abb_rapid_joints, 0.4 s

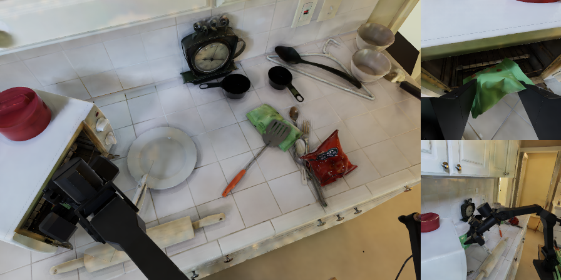R joints 2 106 93 -24 -12 -8, 530 54 157, 77 24 -59, 28 -96 -3, 54. Camera 151 -20 773, 34 -36 -87, -72 -69 0
MoveAbsJ [1.9,105.7,92.6,-24.3,-12.5,-7.9], vmax, fine, tool0;
g_MoveTo 54.2;

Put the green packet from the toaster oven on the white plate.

MoveAbsJ [-5.7,109.8,99.5,-30.2,-13.3,-10.3], vmax, fine, tool0;
g_MoveTo 51.1;
